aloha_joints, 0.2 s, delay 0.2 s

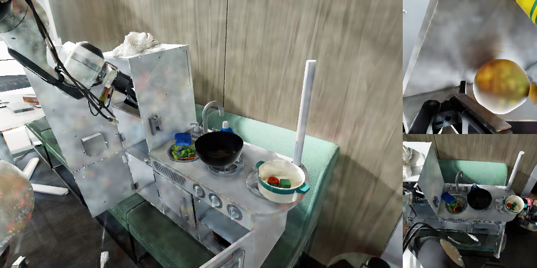R joints 29 35 -34 -93 -47 129 145, 744 -136 613, 26 -78 -57, 82 -13 55, 78. Camera -162 -318 880, 90 -2 -43, -3 -100 0
[0.511, 0.605, -0.588, -1.622, -0.816, 2.258, 2.530, 0.87]

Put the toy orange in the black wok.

[0.496, 0.629, -0.592, -1.597, -0.815, 2.268, 2.531, 0.86]
